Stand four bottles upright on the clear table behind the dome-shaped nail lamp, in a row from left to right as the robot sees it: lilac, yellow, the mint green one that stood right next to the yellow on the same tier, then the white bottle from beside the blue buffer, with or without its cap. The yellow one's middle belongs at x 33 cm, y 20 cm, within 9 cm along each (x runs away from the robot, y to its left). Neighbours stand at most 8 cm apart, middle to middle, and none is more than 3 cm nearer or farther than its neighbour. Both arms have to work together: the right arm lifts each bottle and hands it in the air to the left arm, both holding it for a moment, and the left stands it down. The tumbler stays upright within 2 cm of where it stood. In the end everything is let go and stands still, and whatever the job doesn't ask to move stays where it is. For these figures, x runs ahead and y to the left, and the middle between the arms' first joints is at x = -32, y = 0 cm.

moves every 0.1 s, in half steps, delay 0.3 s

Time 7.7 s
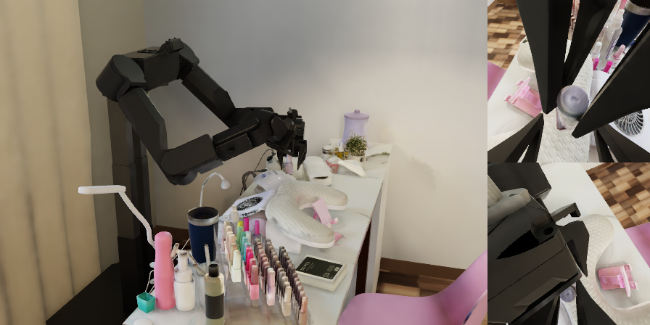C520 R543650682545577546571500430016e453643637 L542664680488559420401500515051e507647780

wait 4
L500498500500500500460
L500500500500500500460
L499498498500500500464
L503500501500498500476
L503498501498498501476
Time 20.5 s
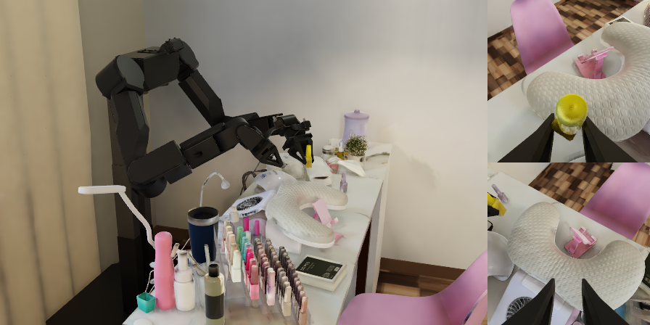C520 R532651651574567505507499400028e428648625 L565666707554559440424503435028e492662791

R465516447503550490500 L563524567497436503490
R467518448504550492500 L574534574497440503490
R466520446502552495500 L583546581499442504490
R468522443503554497500 L592534582499444504490
R468528439506554498500 L582548565499454504490
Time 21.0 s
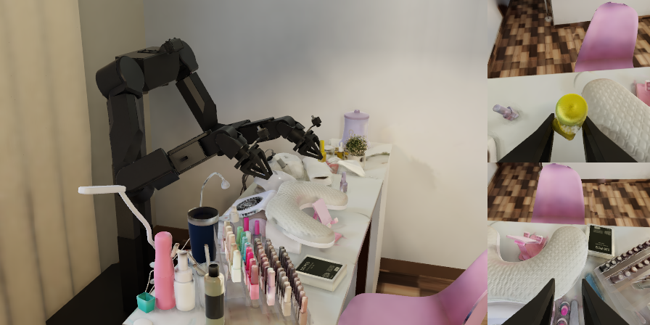C520 R522652628571559462455497411028e421654629 L581671725579557480475501403028e488665782

R466538431506556500500 L568570555499460504490
R464538428505556502500 L530610532501476508490
R466534427505556502500 L505630509501492510490
R469528424504558501500 L492630496501500510490
R471526423504558501500e548512534 L490620497501500508490
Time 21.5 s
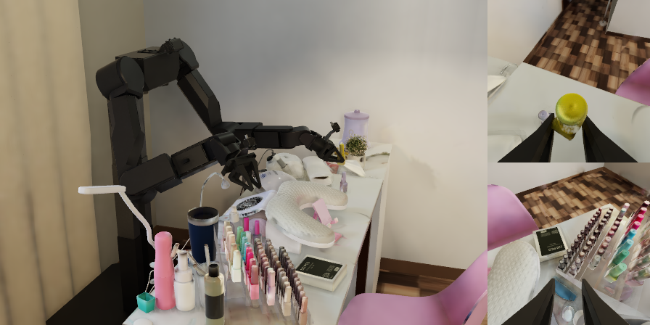C520 R512655610548557433419499441028e423658633 L599681741584554507509500400028e492661775

R477542434511548502500e547514537 L495584498498498507490
R484562446522540503500 L496556495498498507490
R493558467521522505500 L499534492
R502548482518508504500 L501524489
R508536504513500502500e512512521 L499514492e513488500
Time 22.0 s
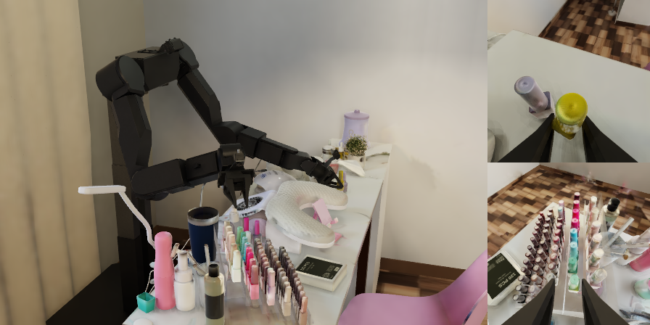C520 R503661590513560421401501484028e430659638 L598706742581557509509502400028e494660772

R508520510507500502500e512512521 L497508492e508494504
R510512518 L499500496
R509510514
R508510512
R508508512
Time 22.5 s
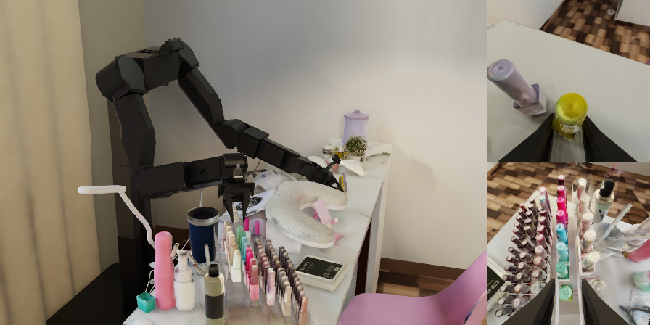C520 R502666586509566425401500488028e433659639 L598708739581558507510499400028e496658771

R506508511
R504504505
R501502504
hold
hold
hold
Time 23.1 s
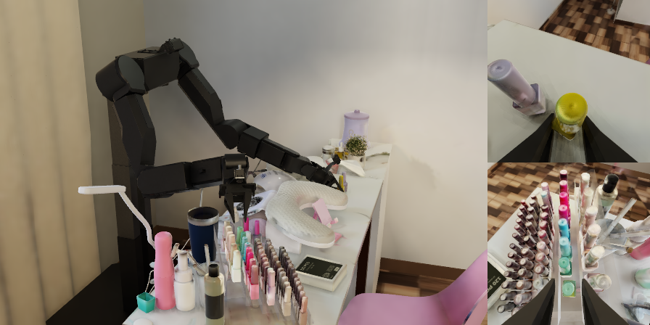C520 R503667588509566426401500488028e433659640 L598708739581558507509499400028e496658771

hold
R499512498504500501500 L503500501500500500514
R499526496511500501500 L500500500500500500512
R499534496513500502500 L500500500500500500511
R499532496511500502500
R500532500511500501500e503510516 L493490498
R500528500508502499500e504510518 L484482497
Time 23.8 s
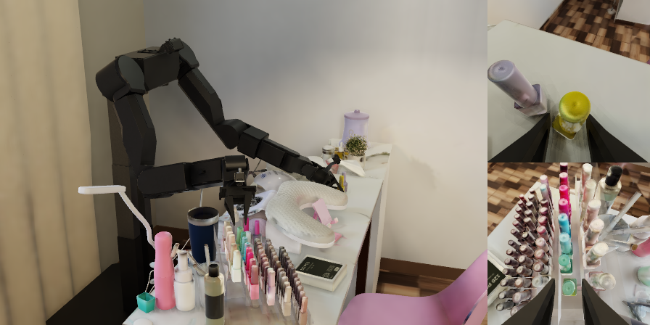C520 R503670587509570429401500488028e434660641 L598708740581558507509500400038e495658771

R499520504506502500500 L477464495
R498512501 L467462497
R497504499503500501473 L470442498499510496500
R497504499502500499473 L478420497498516494500e479524556
R497502499500500500486 L487396505499520490500e489514567
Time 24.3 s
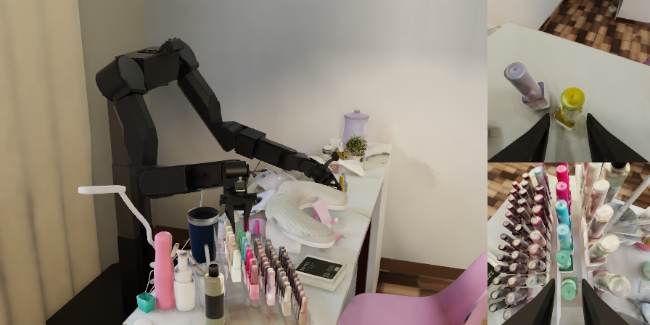C520 R503675587508573432401500488028e434661643 L593704740580560508510500400039e492661775

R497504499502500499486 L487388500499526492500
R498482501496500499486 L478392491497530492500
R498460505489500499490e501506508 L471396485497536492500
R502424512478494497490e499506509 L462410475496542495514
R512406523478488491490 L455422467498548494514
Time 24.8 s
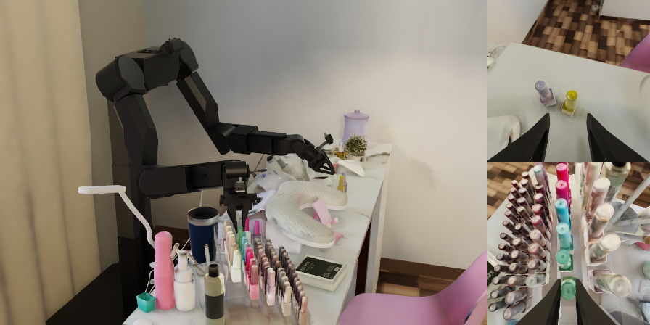C520 R503675588508574433401500488015e434661643 L588684740580560492490501401039e488665787

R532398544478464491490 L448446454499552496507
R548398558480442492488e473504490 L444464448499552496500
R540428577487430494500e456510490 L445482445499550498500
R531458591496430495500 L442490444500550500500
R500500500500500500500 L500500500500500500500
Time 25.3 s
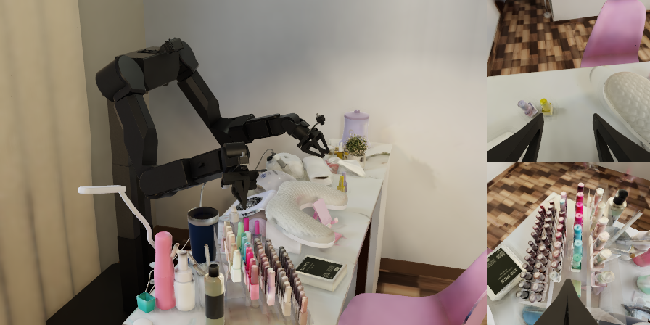C520 R510655595527563427406499465000e433661643 L577667730570558458448501414052e489663800

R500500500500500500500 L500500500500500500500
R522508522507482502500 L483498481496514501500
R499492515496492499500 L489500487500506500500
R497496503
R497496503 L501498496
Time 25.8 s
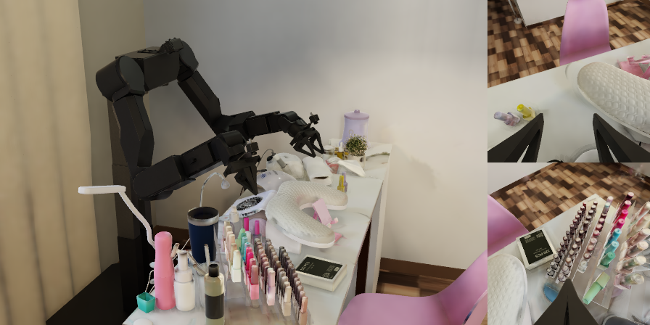C520 R515652605546564439419503442000e430662642 L571667723560559445432500426052e490662804

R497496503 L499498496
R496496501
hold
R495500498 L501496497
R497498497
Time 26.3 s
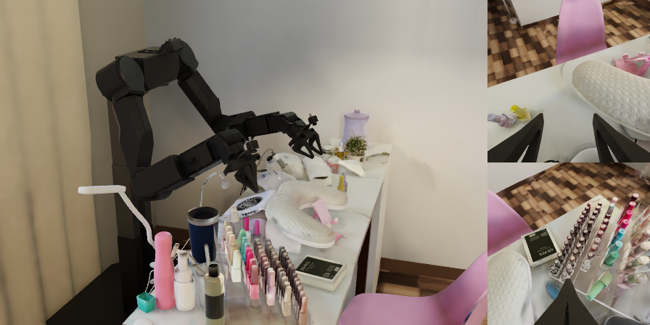C520 R515652605546564439419503442000e429662642 L571667724560559446433500426052e490662804

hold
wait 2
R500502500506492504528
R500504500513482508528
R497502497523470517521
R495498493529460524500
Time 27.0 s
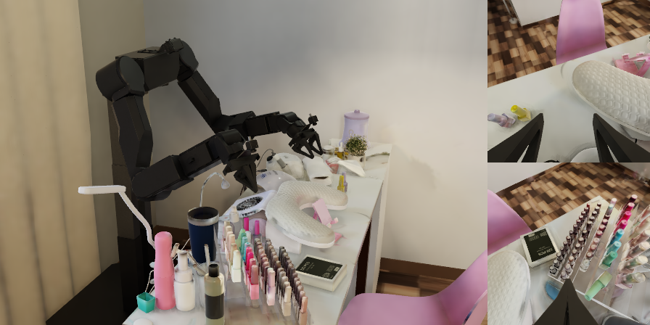C520 R515653606547566442422501437015e427660638 L571667724560559446433500426052e490662804

R495488480528458526500
R496490476528456531500
R490500470517452543500
R491508475516454545500e503336404
R495508479513454549500e528336433
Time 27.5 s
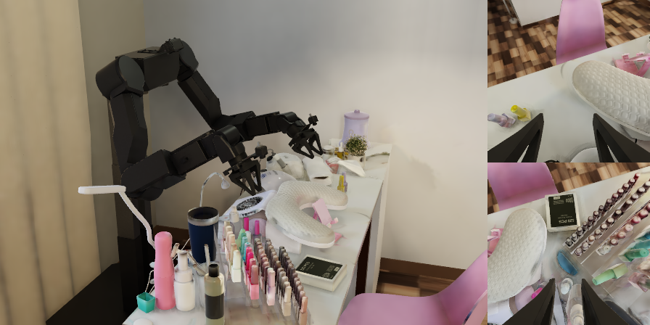C520 R514655609544589486456507410027e424642622 L571667724560559446433500426052e490662804

R493508473506454549500
R494508470504454547500
R493510473502454548500e593348506
R492512465495454542500e597374523
R497512467495448535500
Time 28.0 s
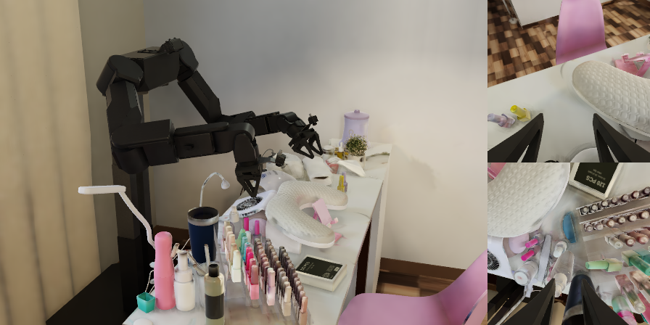C520 R512658611504599510504510401027e431607608 L571667723560559446433500426052e490662804

R509518484498446524500
R512522492501446516500
R507522491506448513500
R510518486505448509500
R514516491506448506500
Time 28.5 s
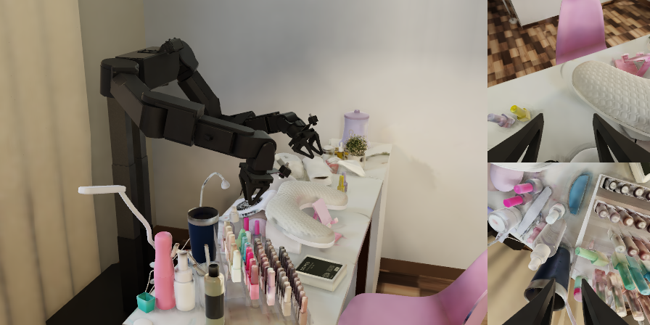C520 R508663607476597505548516414027e449590614 L571667723560559446433500426052e490662804

R511524494507448508500
R504532499501448510500
R508520499496476506500
R518502515505500496500
R518492509e515488512
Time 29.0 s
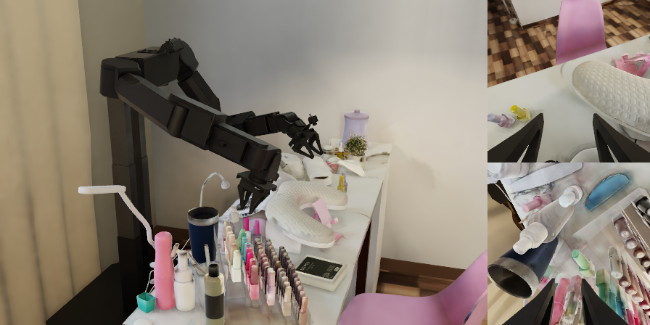C520 R505669603465593491584527452027e462594623 L571667723560559446433500426052e490662804

R518492511e513488512
R515486501
R520488508
R517492513
R511494509
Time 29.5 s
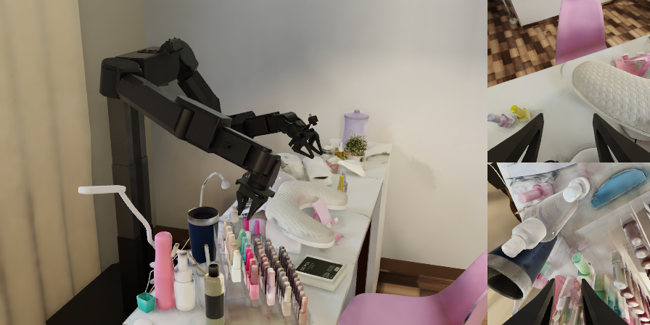C520 R505671603465593492584528453027e465596626 L571667723560559446433500426052e490662804

R505496502
hold
hold
hold
hold
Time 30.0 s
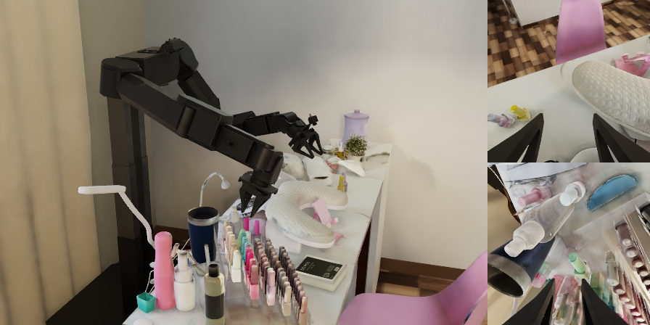C520 R508670605467594493584527453027e466595627 L571667723560559446433500426052e490662804

Re501500502
R500502500e503500501
R501504502e503498503
R499506504498496501500e503496503
R499508504498494501500e503492501
R501506510500492500500e503492503
R499510511500492500500e503492503
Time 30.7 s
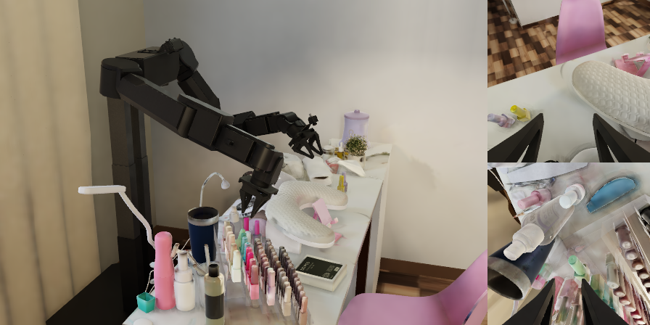C520 R508671605467594493584526453027e467595627 L571667723560559446433500426052e490662804

R500512513500490500500e504492505
R499510511501488502500e506492504
R499510509501488502500e506492506
R501510510500488500500e506488506
R500508506500486500500e504486505
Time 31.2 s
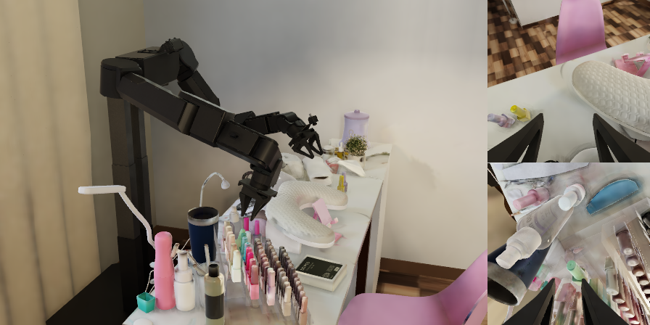C520 R507674606467594490587526458027e468592628 L571667723560559446433500426052e490662804

R499508504500484500500e504486505
R500508506502486499500e504488505
R499504504501484502500e504486505
R499502503501484502500e505488507
R501502504503484501500e504486505
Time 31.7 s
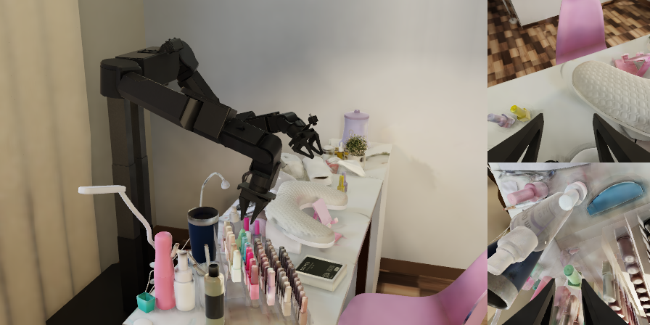C520 R507676605469594487591525466027e469590629 L571667723560559446433500426052e490662804

R498500501503482501500e504486505
R499498504504484501500e504488505
R495494498501484504500e504488505
R498496501503486503500e504492505
R499496503502486506500e504494505
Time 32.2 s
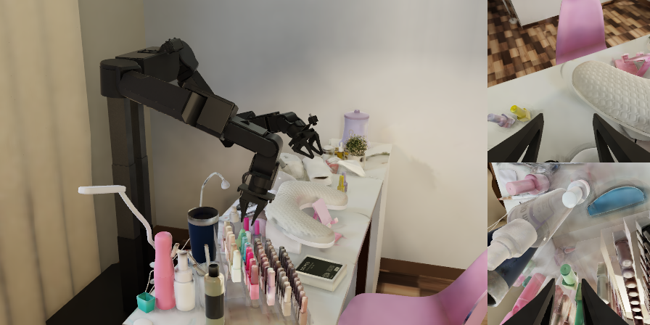C520 R507676604471594485594525477027e470588631 L571667723560559446433500426052e490662804

R498496507504488505500e504494505
R501498508505490502500e503494503
R498494501501490504500e501494502
R498496505501492504500e501494502
R498500507e501496502
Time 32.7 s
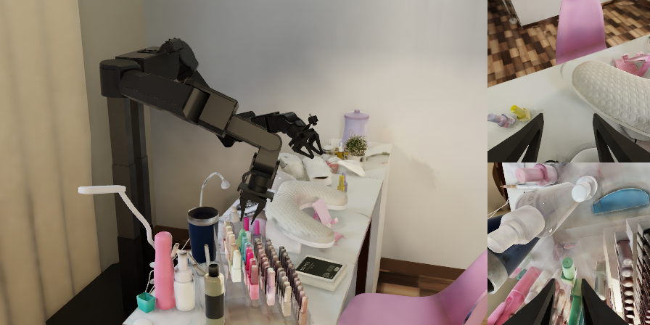C520 R507674602470594484595528487027e471586632 L571667723560559446433500426052e490662804

R498500505e500498500
R499500504
hold
hold
hold
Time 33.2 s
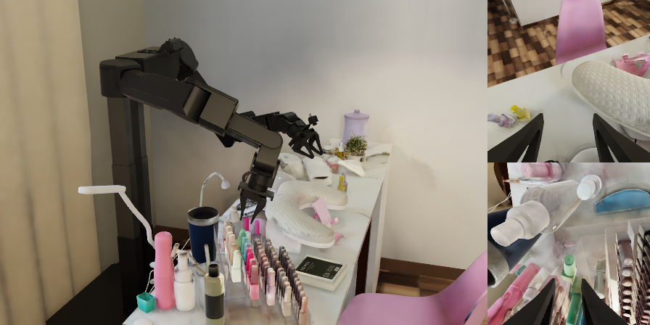C520 R507674603470594484595529489027e471585632 L571667723560559446433500426052e490662804

hold
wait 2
R495514498
R492528494
R485542494503500503500
R478552493502502506500
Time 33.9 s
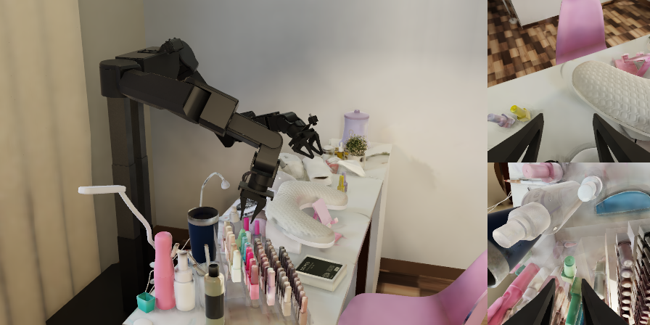C520 R507674603470594484595529490027e471586632 L571667723560559446433500426052e490662804

R477544489e492542490
R487530492e487534486
R493526505508506497500
R483522489502506499500
R482516485
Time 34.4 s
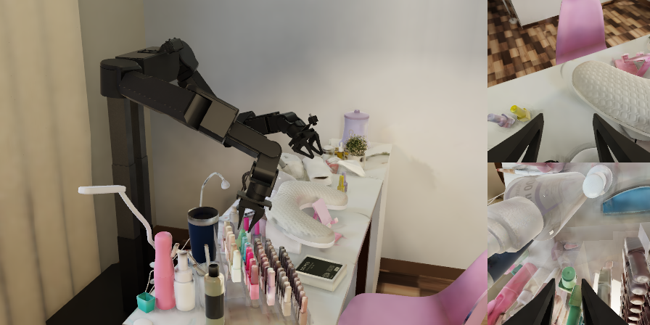C520 R506682603469593482595531493027e471591632 L571667723560559446433500426052e490662804

R483514489502506499500
R485510486502506499500
R485508488504508499500
R483508489502508499500
R484508484502506499500
